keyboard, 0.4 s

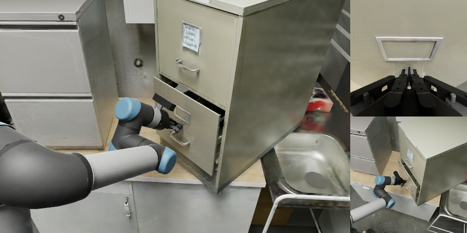R 14 684 833, 57 65 51, 67 -1 -75, 1. Camera 976, 0 61 79, 100 0 0

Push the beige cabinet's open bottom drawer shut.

> d13 w12 x1
